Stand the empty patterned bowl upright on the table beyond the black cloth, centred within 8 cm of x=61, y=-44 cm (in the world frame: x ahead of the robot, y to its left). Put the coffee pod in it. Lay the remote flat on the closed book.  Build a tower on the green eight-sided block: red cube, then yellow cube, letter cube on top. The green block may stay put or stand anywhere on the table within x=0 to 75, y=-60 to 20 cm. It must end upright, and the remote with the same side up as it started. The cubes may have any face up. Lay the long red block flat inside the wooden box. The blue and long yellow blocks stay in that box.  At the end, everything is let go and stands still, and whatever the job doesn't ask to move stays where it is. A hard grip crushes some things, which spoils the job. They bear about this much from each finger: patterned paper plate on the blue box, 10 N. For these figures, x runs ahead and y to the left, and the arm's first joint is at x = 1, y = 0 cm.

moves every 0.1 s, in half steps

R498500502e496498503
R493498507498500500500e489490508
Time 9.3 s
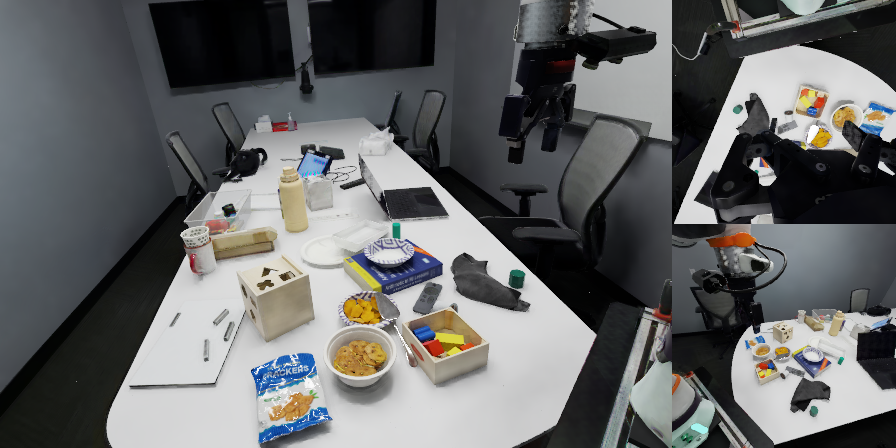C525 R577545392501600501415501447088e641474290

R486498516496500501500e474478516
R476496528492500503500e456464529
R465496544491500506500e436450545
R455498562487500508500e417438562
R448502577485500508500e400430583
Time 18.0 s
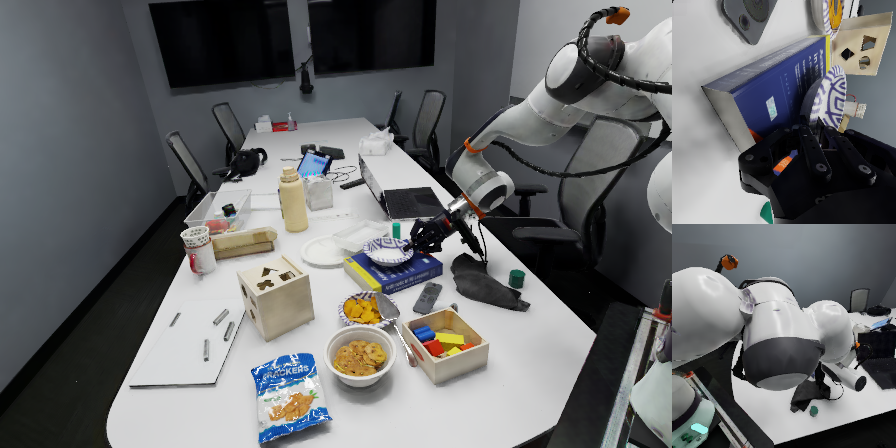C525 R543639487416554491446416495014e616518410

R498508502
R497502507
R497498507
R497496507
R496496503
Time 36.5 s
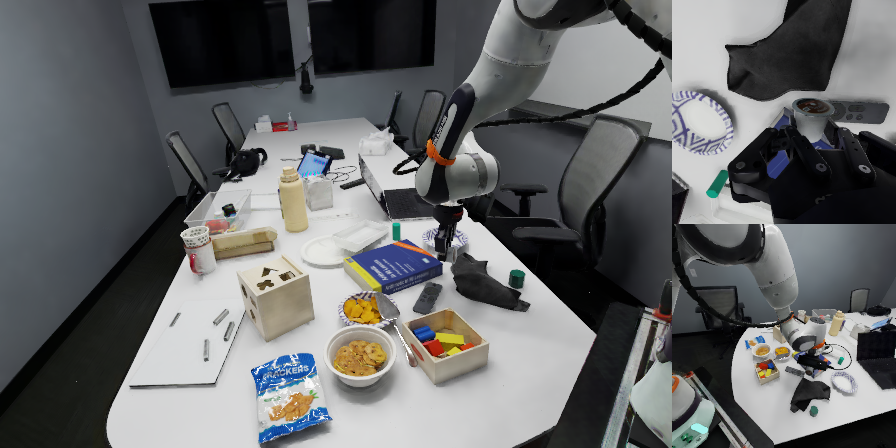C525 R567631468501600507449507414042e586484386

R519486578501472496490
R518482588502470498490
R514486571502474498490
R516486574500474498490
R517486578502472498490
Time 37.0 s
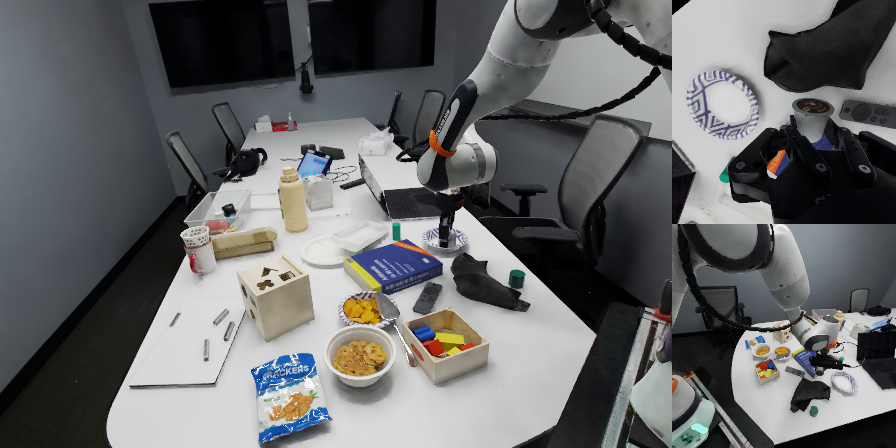C525 R571628482501600510461509408042e589487390

R516482589502470498490
R514486573502474498490
R514486575501474496490
R517484580501472496490
R519482590501470496490
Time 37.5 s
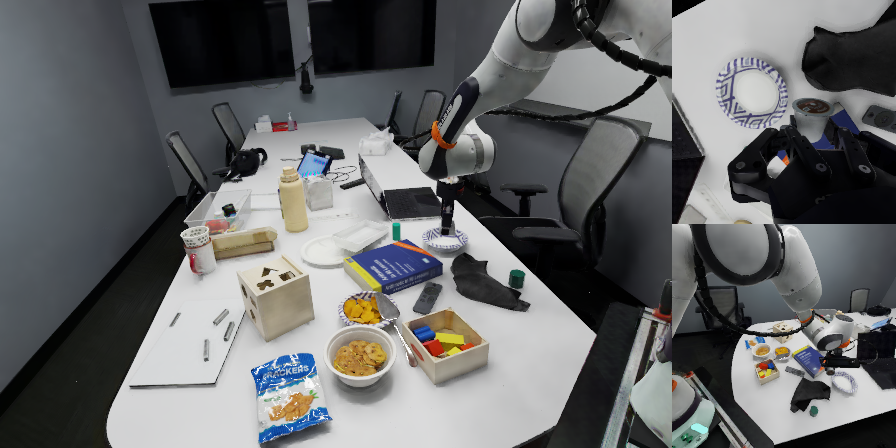C525 R574624495500599512475512404042e592491395

R514486575502476498490
R517494578502472498490
R518500584501468496490
R521504594503464495490
R521528590503470495490
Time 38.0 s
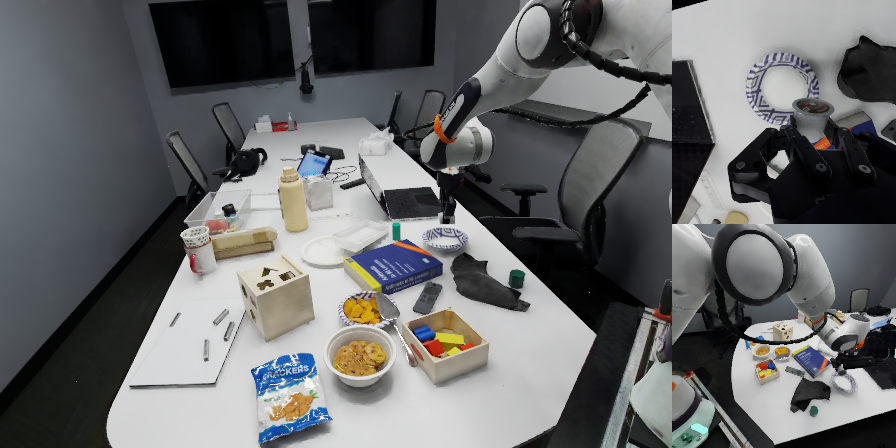C525 R578623509499599514491514401042e596498400

R517554580502476498490
R513570569500482498490
R506584550500488498490
R502584536500492498490
R500576526500494498490
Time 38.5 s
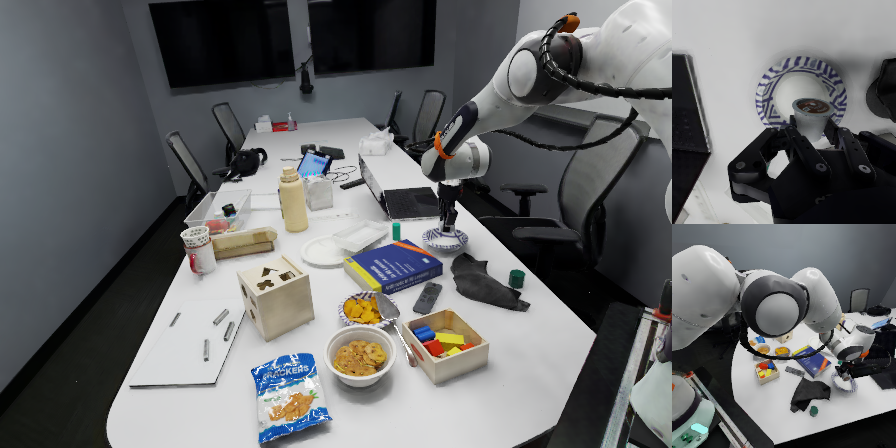C525 R581636517498599514497514401042e598512407

R498560523502494498490
R500546522504494497490
R499534520504494499490
R499526520504494499490
R499520518504494499490
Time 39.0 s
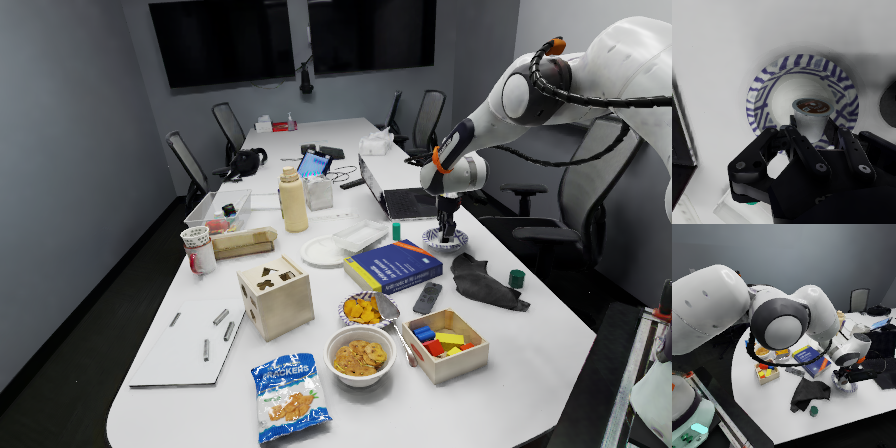C525 R580645518498599513498513401042e597520409

R499518518506496499490
R501516516506496499490
R501516516506496499490
R500516514504496499490
R501510516504496499490
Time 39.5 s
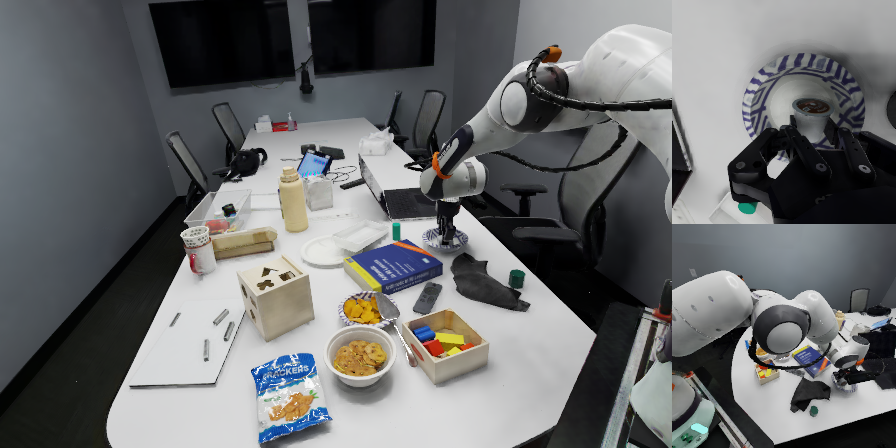C525 R580649518498599513498513401042e597523410

R501506516504496499490
R501500516504496499490
R500500514504496499490
R500500512504496499490
R502500510504496499490
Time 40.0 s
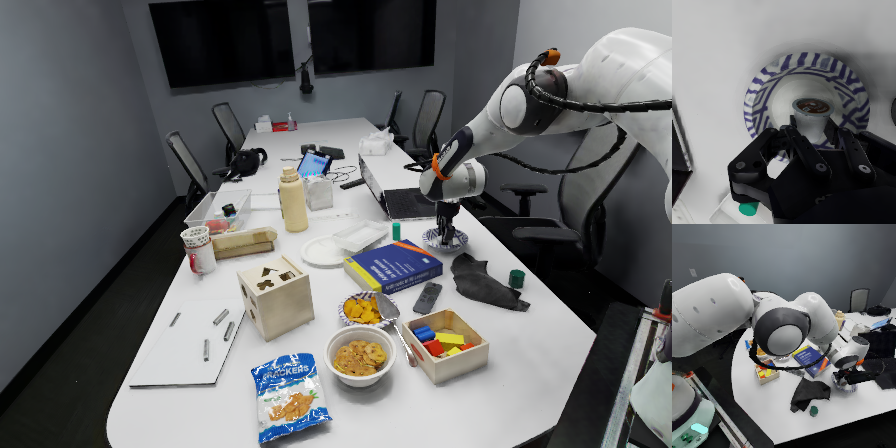C525 R580649519498599513499513401042e597524410

R502500510
R501500508
R501500504
hold
hold
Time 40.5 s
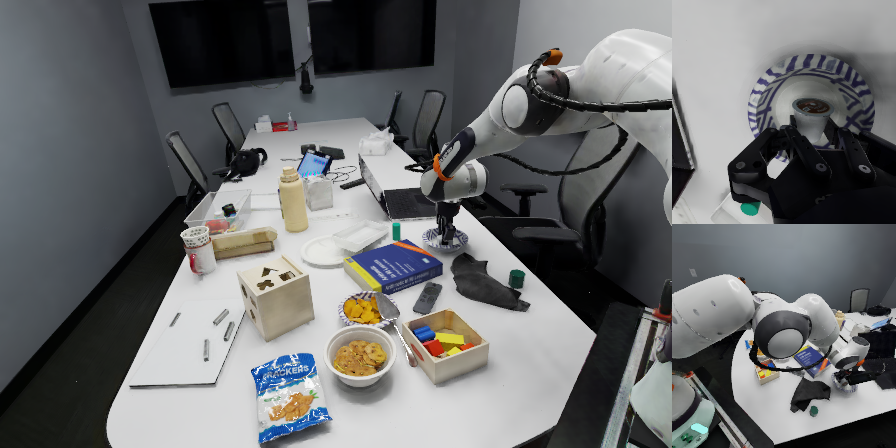C525 R581649520498599515500515401042e598525410

hold
hold
hold
R500500498500500500518
R500500498500500500518
R500500498500500500518
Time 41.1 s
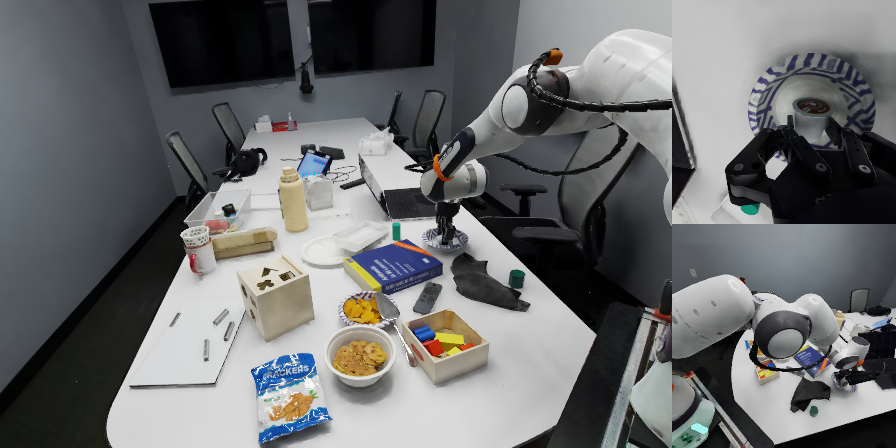C525 R580649520498599515500515401053e598525410

R500500498500500500512
hold
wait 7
R500474500
R502450500
R501426492499498494500
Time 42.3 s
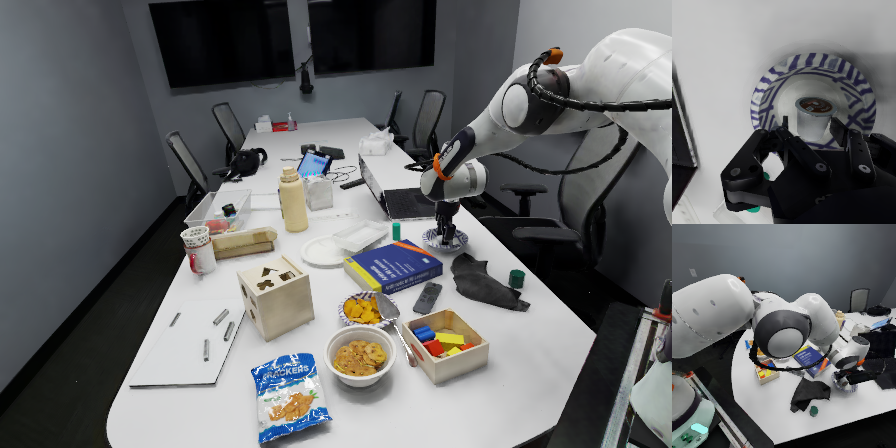C525 R580647521498599516500516401060e598523410

R501406480498496488500
R498410448495494485500
R499420417493494481500
R499430395493496479500
R506448410493500485500
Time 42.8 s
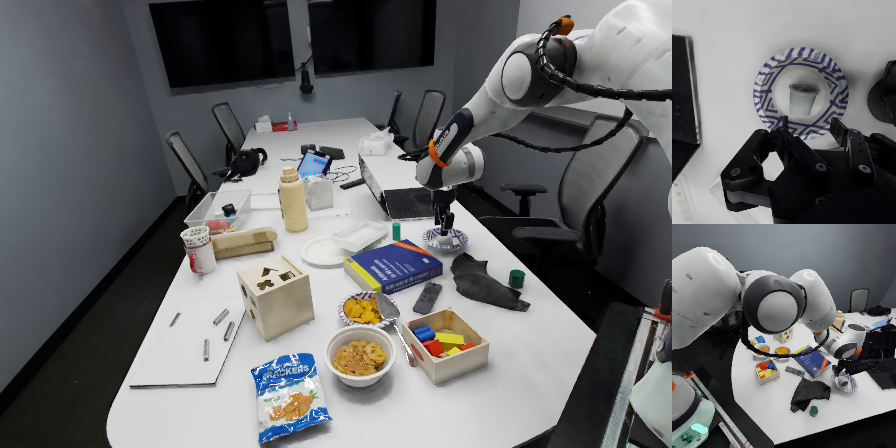C525 R577635515504599516508516402060e594510406

R507460408496502487478
R509470403498502486478
R509474393497502484480
R508476414498504488491
R504472412500504488500
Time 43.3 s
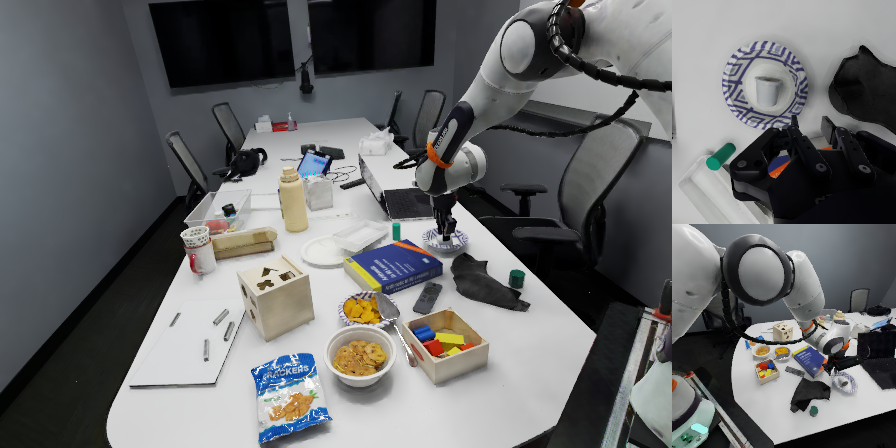C525 R575634499511598514511513401038e589499399

R504470410500502488500
R502470400502502486500
R503472420502502489500
R503472418502502489500
R504470414502502489500
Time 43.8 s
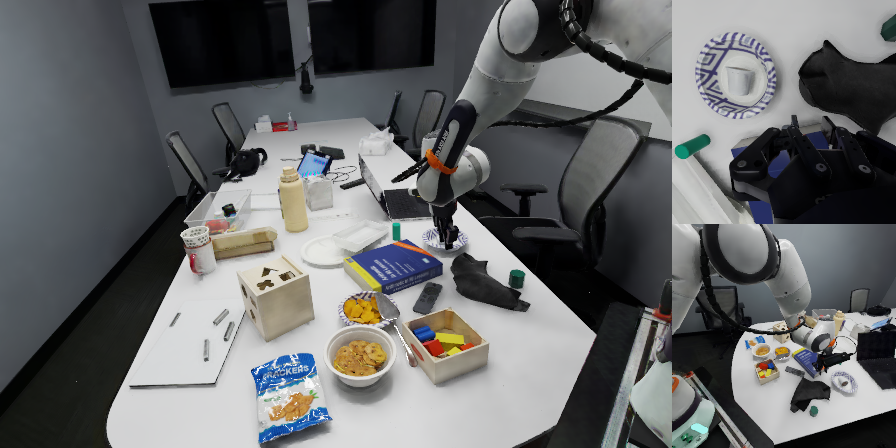C525 R573633485517598514515512402038e584492392

R503470406502502488500
R504470426500504490500
R502470423502502489500
R501470421502502489500
R502470411502502488500
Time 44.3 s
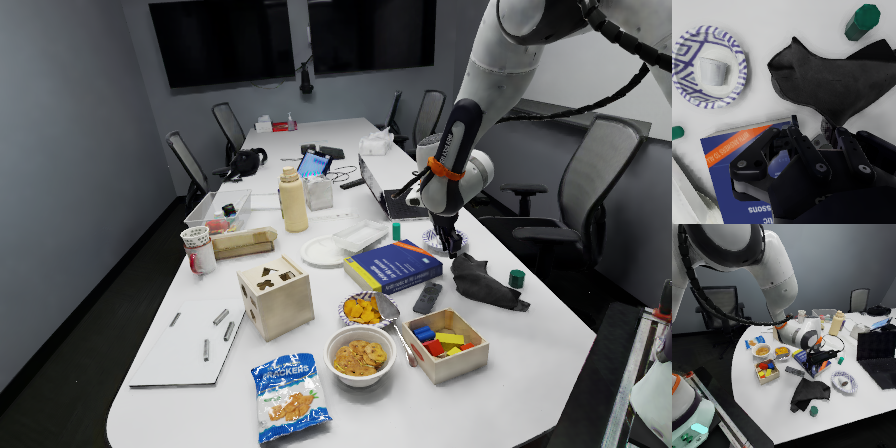C525 R571632470523596514519510402038e580486385

R501472429503502491500
R498470427503502491500
R500468425504502489500
R501468417504502487500
R500470435505504491500
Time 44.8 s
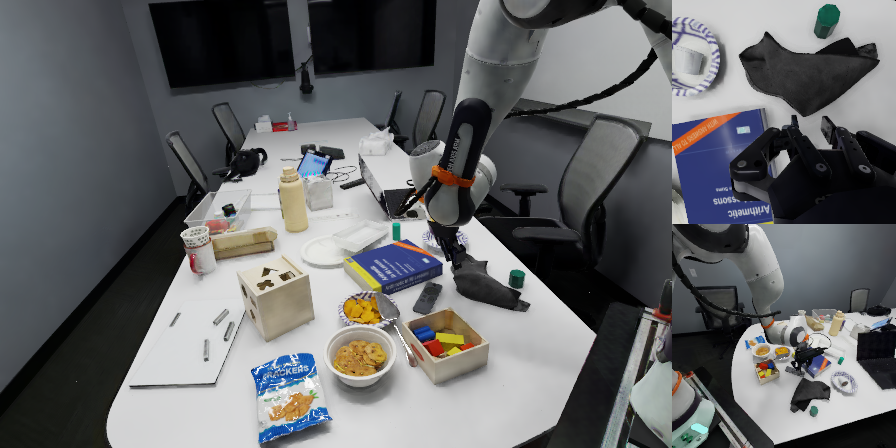C525 R569631454530594514522508403038e575481376

R497470432503502491500
R501470429503502491500
R501468419504502489500
R502470437505504491500
R499468433502504489500
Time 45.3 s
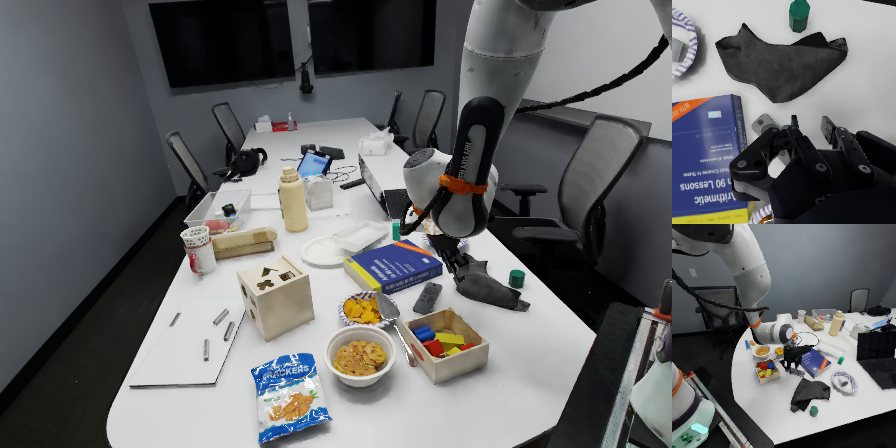C525 R566630440534593516526507404038e573477369

R501468429502504489500
R501466421502502486500
R504466439502504488500
R504464437504504487500
R504464435504504487500
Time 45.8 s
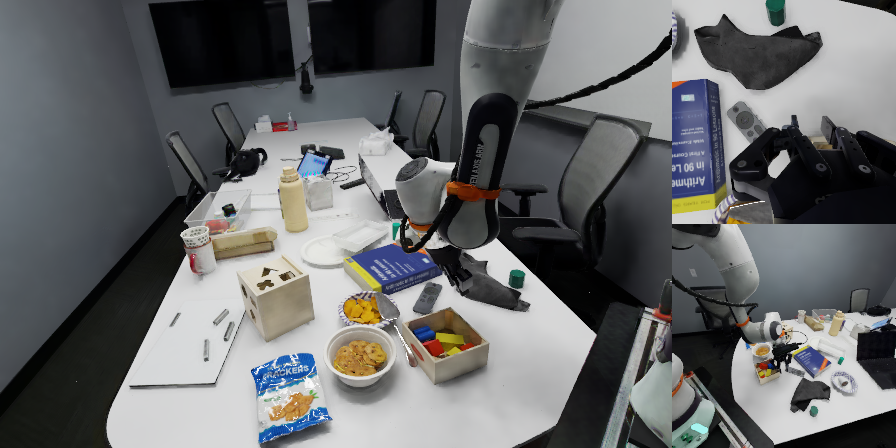C525 R564630426539591516529504404038e572474362

R504464424504504485500
R505466442504504489500
R500464439504504489500
R500464435504504487500
R498464423506502485500
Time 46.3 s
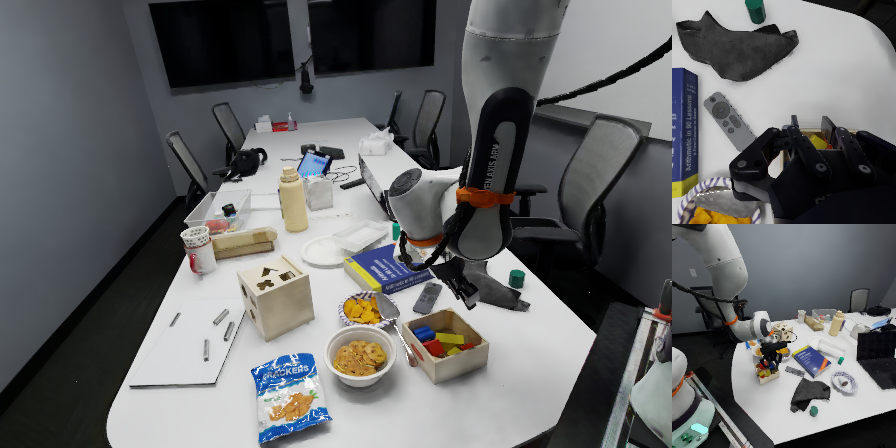C525 R562629411544588517532502405038e572471355

R497466442506504489500
R496470438506502489500
R496474436504502487500
R496476426506502485500
R495476446506504487500
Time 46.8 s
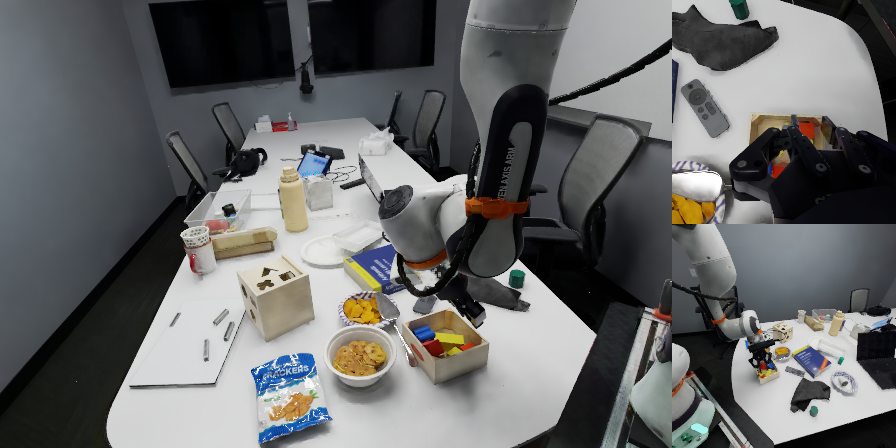C525 R560628397550585518535500406038e571470350

R496494452506504489500
R496508462505506491500
R498518466505506491500
R499524472505508491500
R498524476505508491500
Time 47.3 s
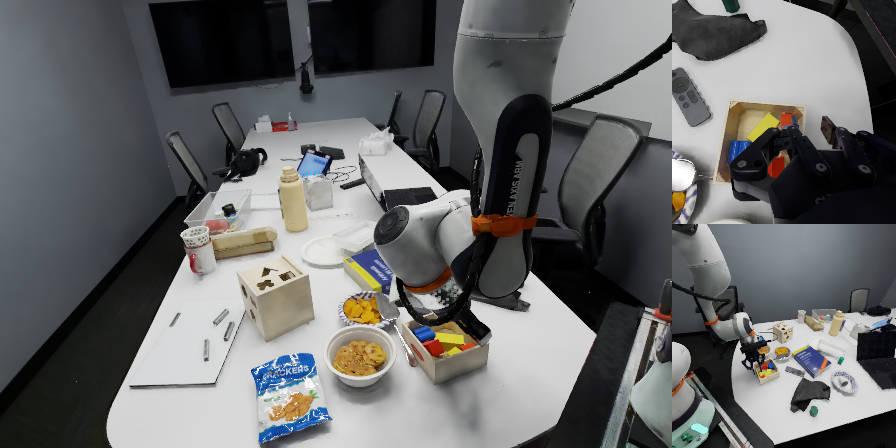C525 R560631388552583520538498407038e568471347

R496524488505510493500
R491524497506510497500
R489522506506510499500
R487522508504510499500
R487520508504510499500
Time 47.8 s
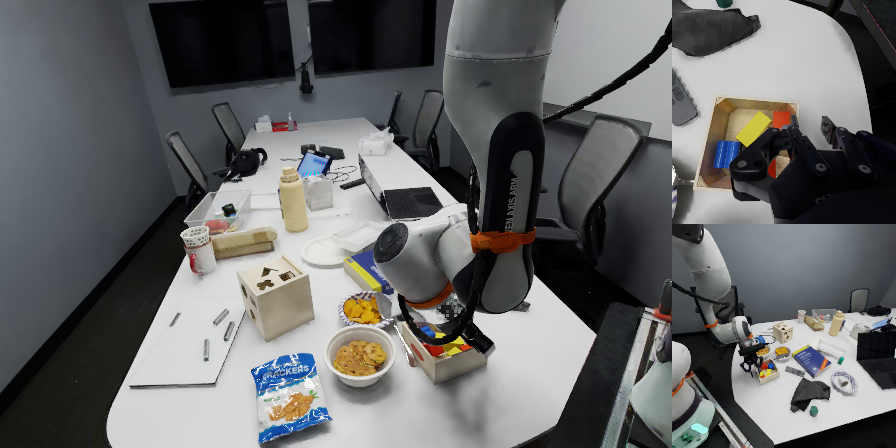C525 R561636385554582520538497407038e564474347

R485520508504510499500
R485520508506510501500
R487514510506510501500
R487508510506508501500
R487504510504508501500
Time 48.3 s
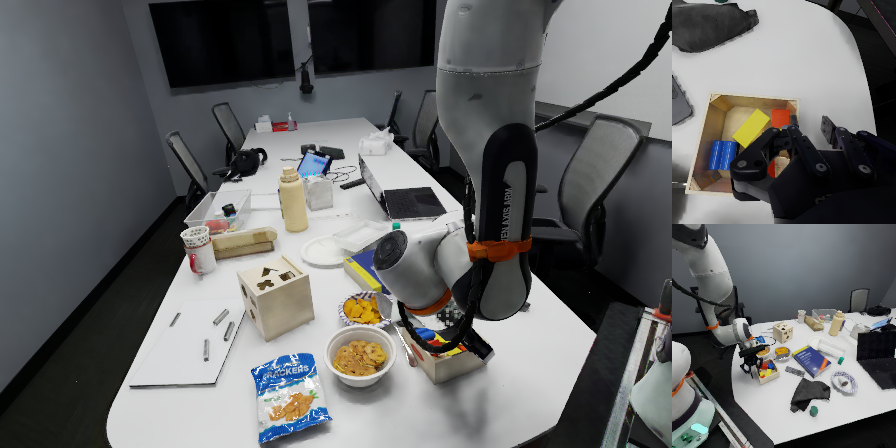C525 R561638385554582520537497407038e561476348

R485500510504508501500
R486500512506508501500
R488500512506508501500
R491500509504508499500
R497500507502506498500
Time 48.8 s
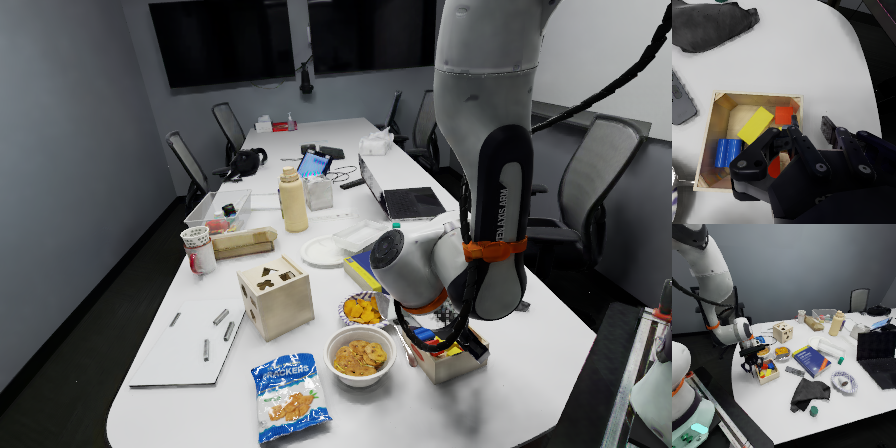C525 R559639386554582519535499406038e561476348

R501498506
R503496504
R505496503
R504494501
R504496499
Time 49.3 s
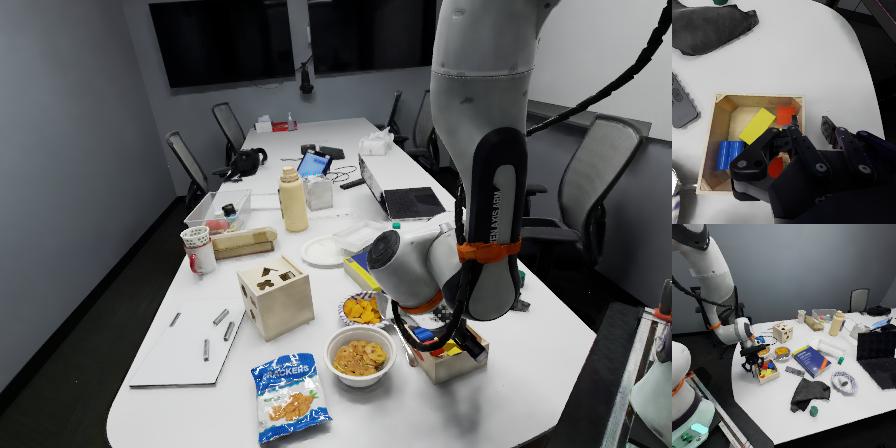C525 R559639386555581519533500406038e560477348

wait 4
R501504496
R501510494
R503514491
R502520489
R502524488
R500526488
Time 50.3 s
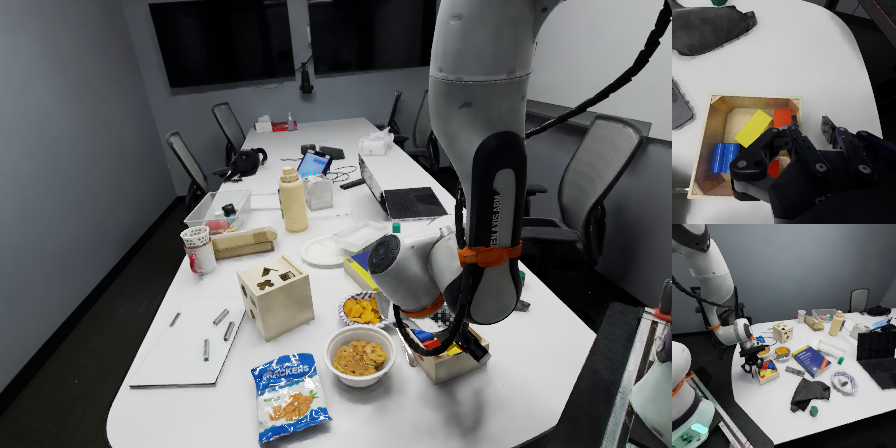C525 R560640385556580519534499406038e559478348

R496522490
R495520493
R491516495501502506500
R491514495501502506500
R491514495501502506500
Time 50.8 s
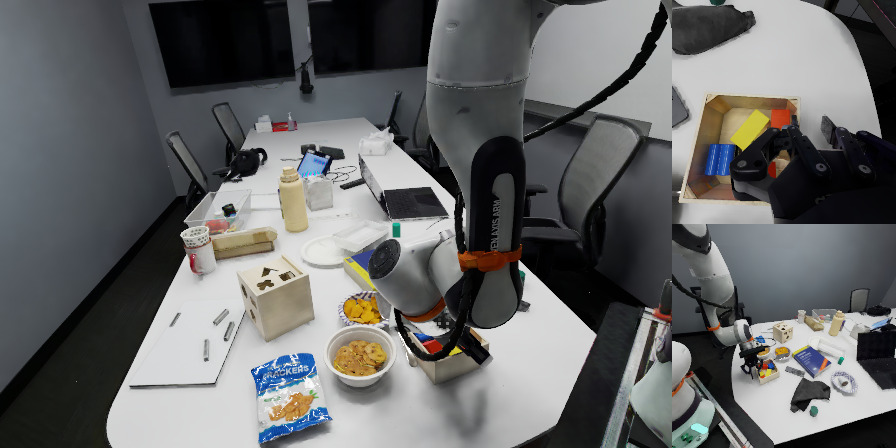C525 R561641385557580519534498406038e558479348

R491514495501502506500
R493512497
R496510499
R498506500
hold
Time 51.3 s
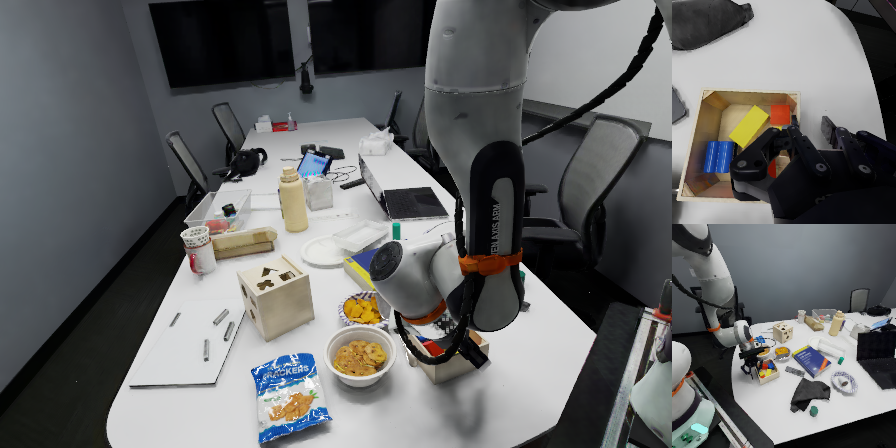C525 R560642384555581519533499406038e557480348

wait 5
R502504500
R502510500
R502514498
R502512500
R500510500
R500506500
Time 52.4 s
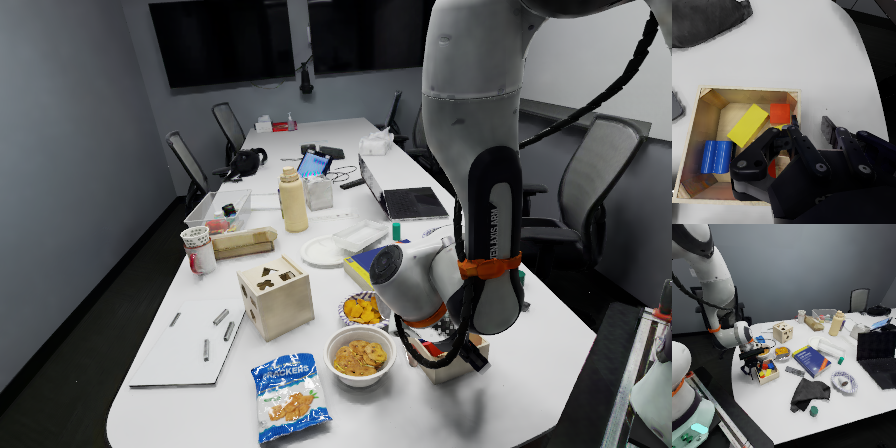C525 R560644384555581519533499406038e556481348

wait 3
R499502504
R495502507502500502500
R492502511
R490502514503498504500
R490500516
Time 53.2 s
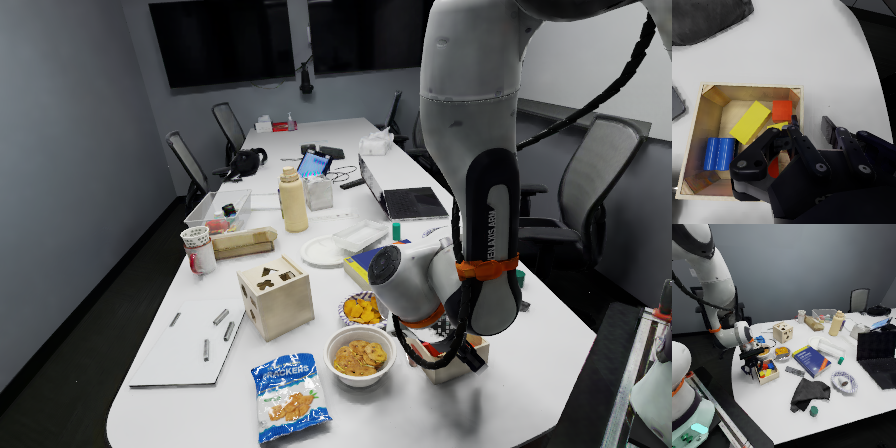C525 R558645385554582519533500406038e555482348

R493500517
R493498521504498501500
R494498523
R495498521
R499498518
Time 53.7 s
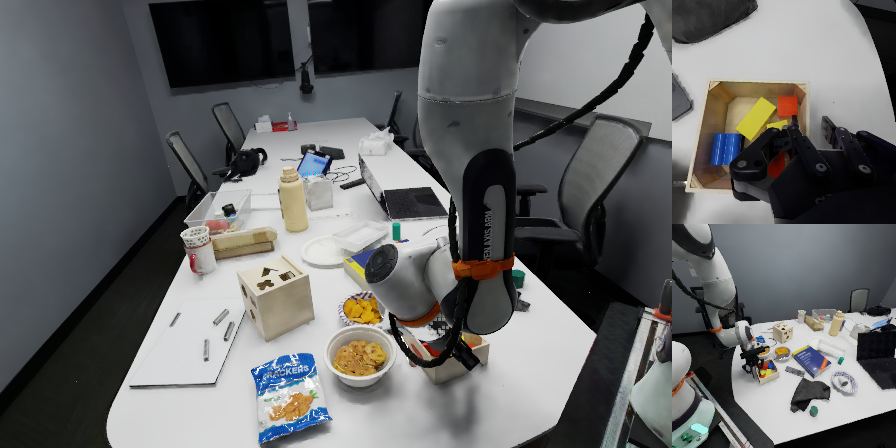C525 R556645386553582520533501406038e555482348

R502498514
R504498513
R504498513
R504498512
R501498508
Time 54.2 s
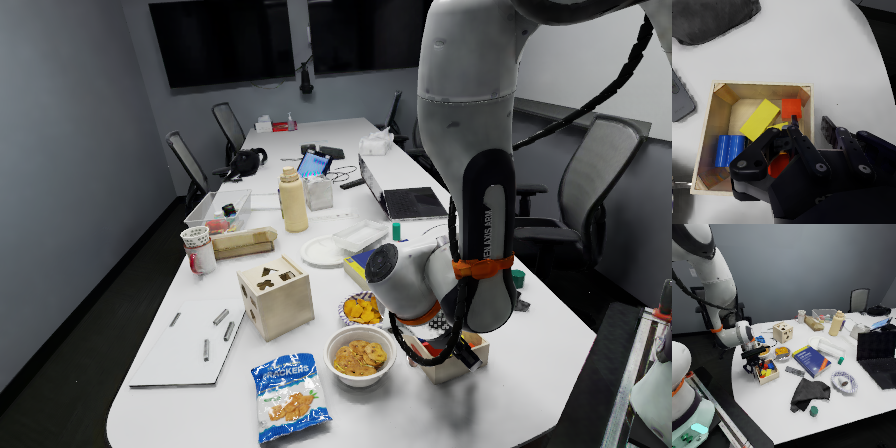C525 R557645387554582521534502406038e555482349

hold
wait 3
R504478497
R506454497
R504436497494494511500
R504420497487488522500
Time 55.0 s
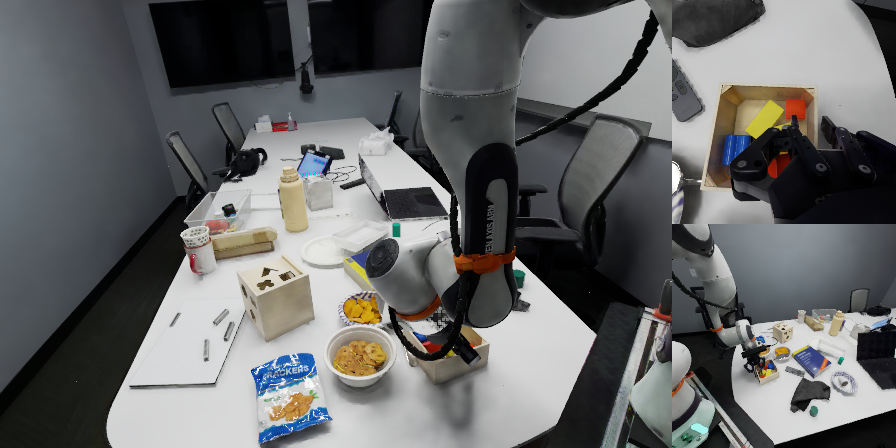C525 R556642389551583522535503406038e558480349

R503414495481482531500
R503416495476476540500
R500426498475474543500
R496436501475474545500
R491452506477472544500
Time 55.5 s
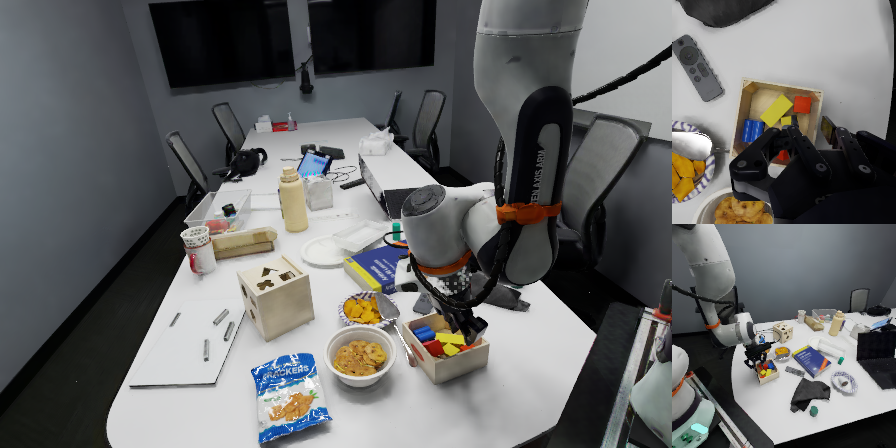C525 R553632391527595517546502411038e574469352

R485462510479472544500
R482478515481470544500
R481488517481472544500
R483508517485478531500
R484520517489484520500e521520566
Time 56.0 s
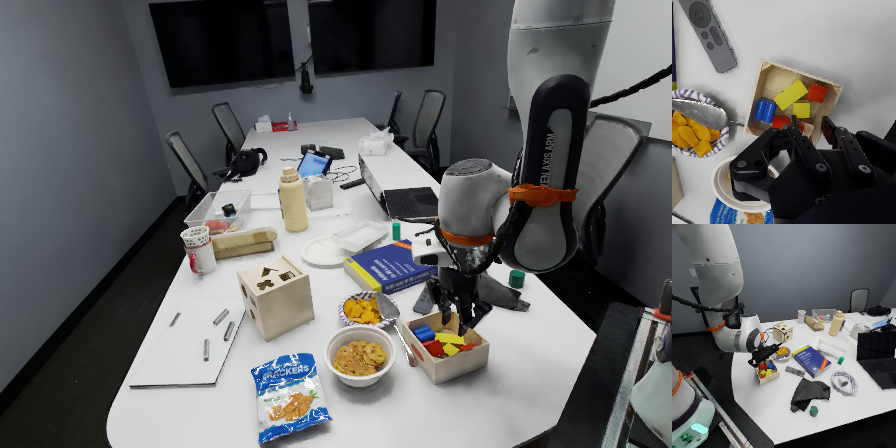C525 R550631395501600508558505419038e583467360

R486530514492488511500
R485530508493492507500
R485530507494492503500
R489528506496494501500
R491526506496494501500
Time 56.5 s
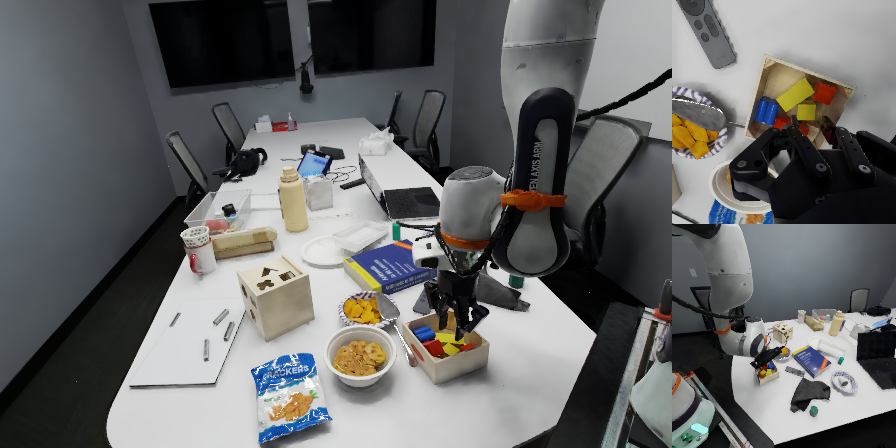C525 R549635396498600504559504419038e583471368

R493524505498494498500
R493524505498494498500
R493522505498494498500
R495520505498494500500
R494514503498494500500
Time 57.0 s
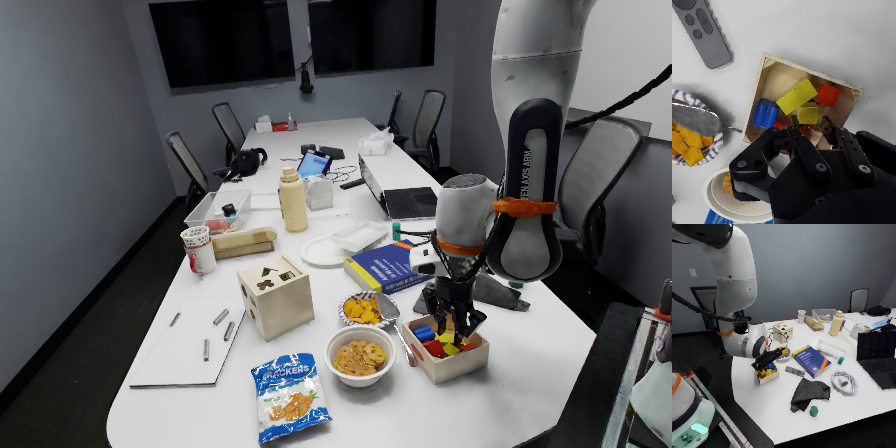C525 R549639396500600502559502419038e580474371

R494508503
R494504503
R494500503
R496500503
hold
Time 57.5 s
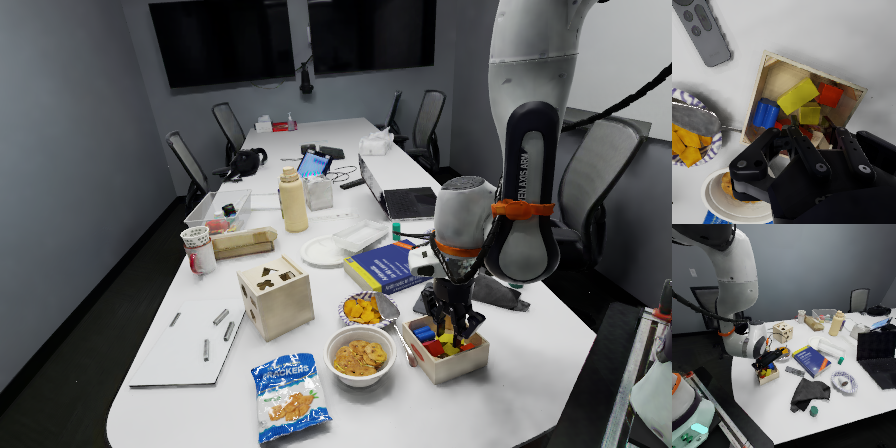C525 R548640397500600502560502420038e580475372

hold
hold
hold
hold
hold
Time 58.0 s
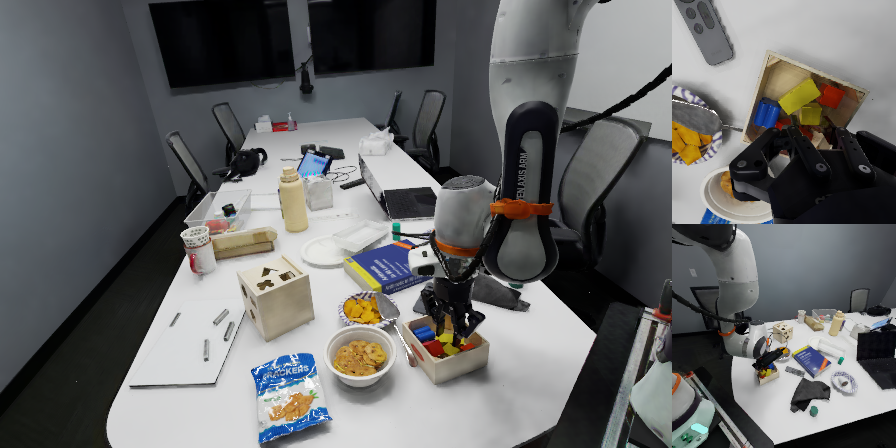C525 R548640397499600502562502421038e580475372

hold
hold
hold
R499508496
R499514492
R498518490500498498500
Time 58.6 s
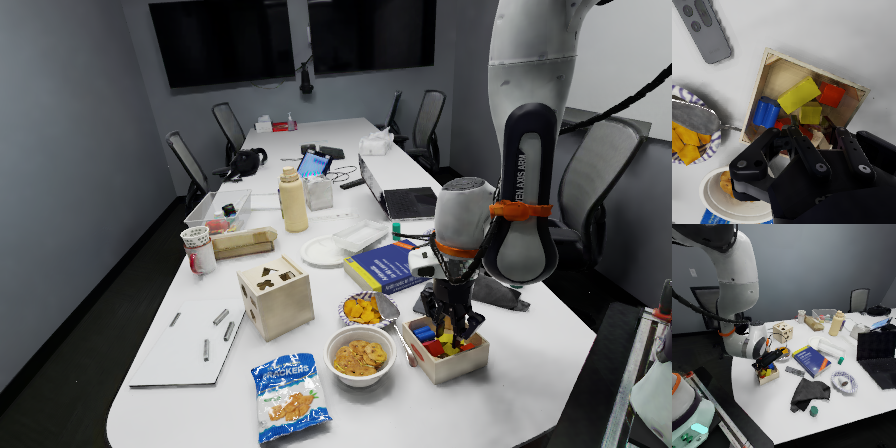C525 R548641396499600501561502421038e580475373

R501520492
R501520494
R499520496500498498500
R500518498
R500512500
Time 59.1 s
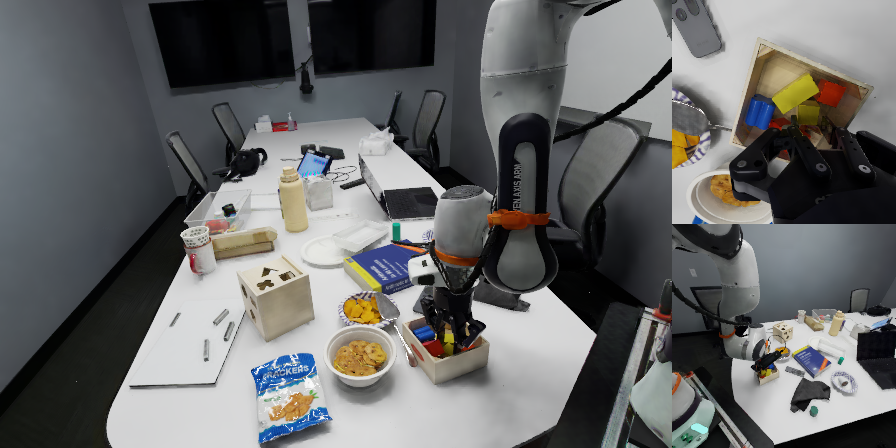C525 R548644394499600500562500422038e577478374

R500508502
hold
hold
hold
hold
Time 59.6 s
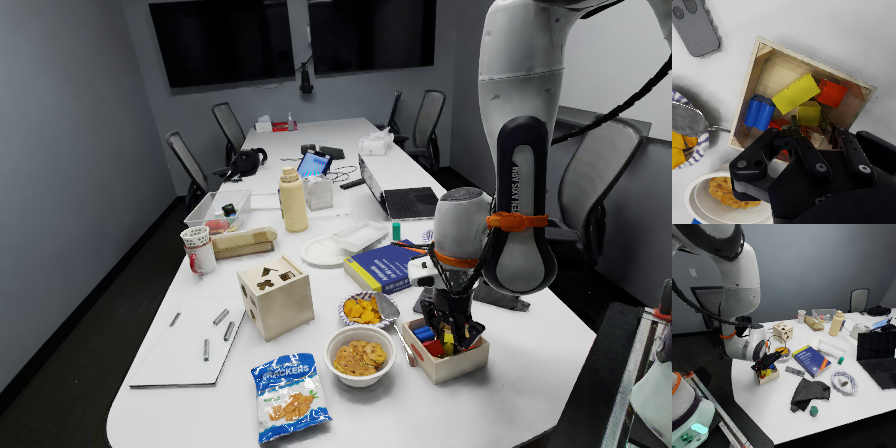C525 R548645394500600500563500422038e576479374

hold
hold
hold
hold
hold
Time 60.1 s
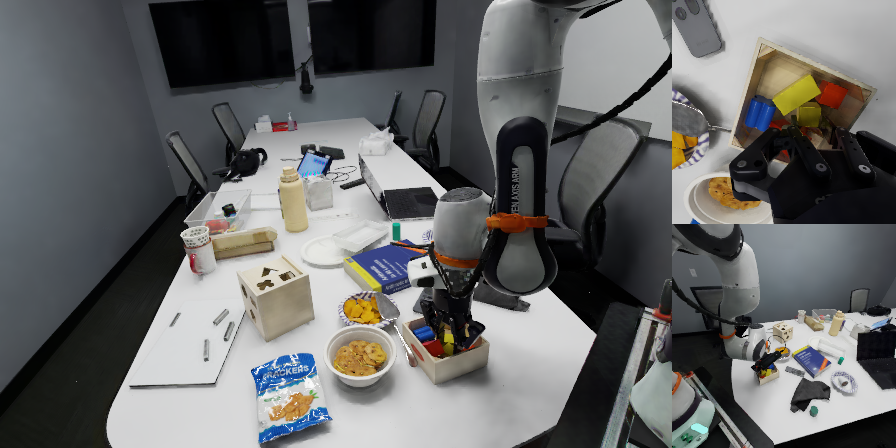C525 R548645395500600501563501422038e575479374

hold
R502504500
R502510500
R502514500500502498500
R502512500
R500510498
R498504498
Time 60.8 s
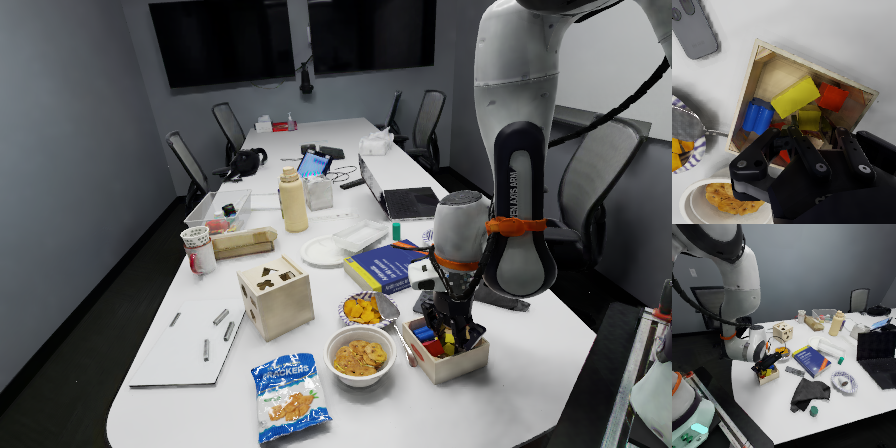C525 R548646395501600501563500422038e574480374

hold
hold
hold
R500500500500500500463
R500500500500500500463
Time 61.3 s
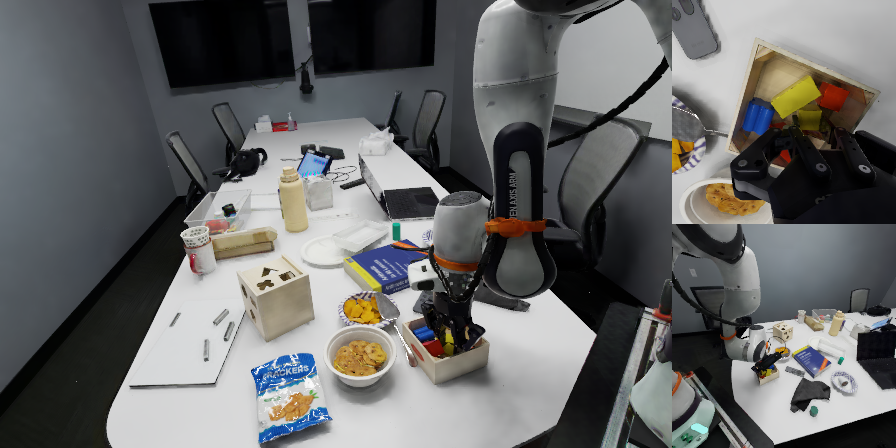C525 R548646395501600501563500422032e574480374

R500500500500500500465
R500500500500500500471
R500500500500500500471
R500500500500500500471
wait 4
R502486500
R504472499
R504458499502500502490
R506444499
R510430496503500504490
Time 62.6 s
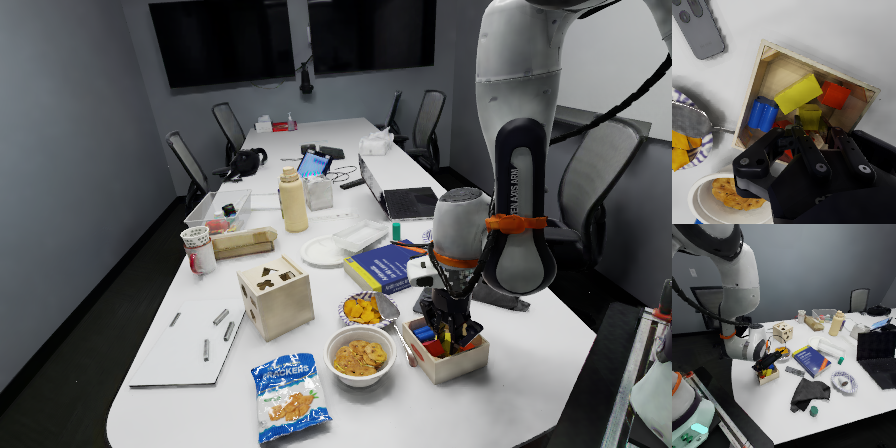C525 R547644396499600502562502422029e575478373

R517422495503500504490
R524416500505512503490
R531412503507522503490
R541414516506534501490
R551418526504544501490
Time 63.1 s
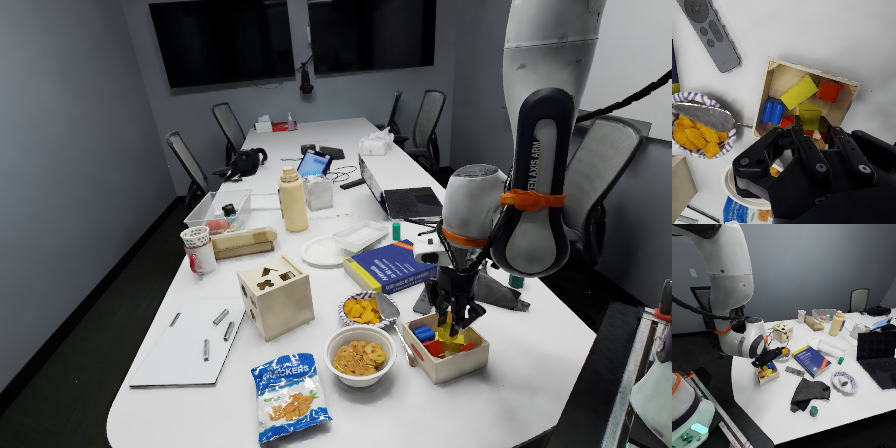C525 R548633398494600506552508415029e585470368

R562430543502546502490
R574442555502544500490
R571456549502536498490
R571468551499534496490
R569474552497534496490
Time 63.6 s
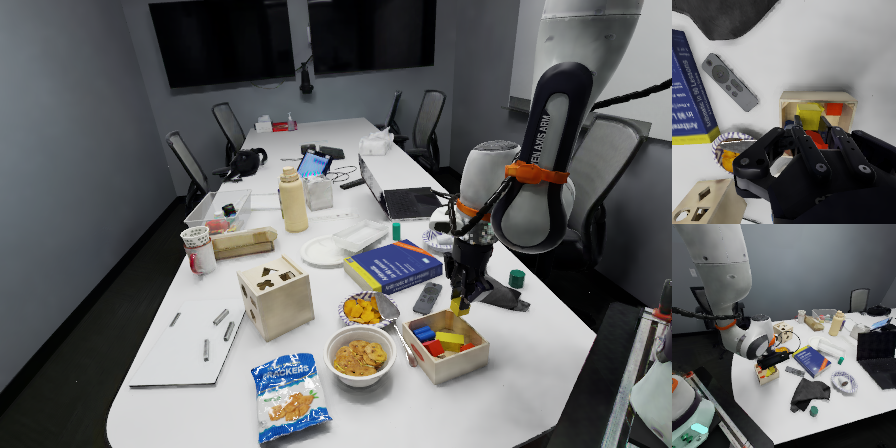C525 R558626409493599509526510404029e595466365

R560478547497530496490
R564486556497532494490
R565494562495536495490
R550496545495526495490
R546512543495532497490
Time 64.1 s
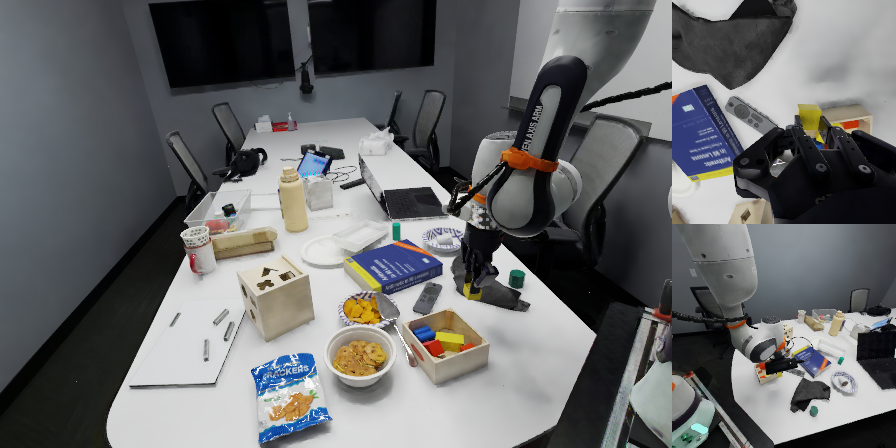C525 R568624420496599510504510401029e600466367

R543528540493538497490
R538554536492546499490
R532572533492548499490
R516560522494534501490
R504564513494528499490
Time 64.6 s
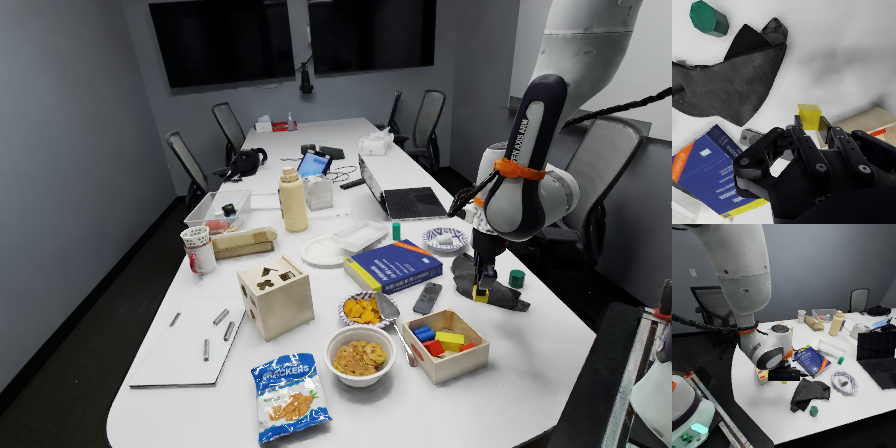C525 R575632426498600507479507402029e598471375

R499560508492526499490
R497556509492524499490
R497552509494522499490
R499538506496516499490
R499532504496512499490
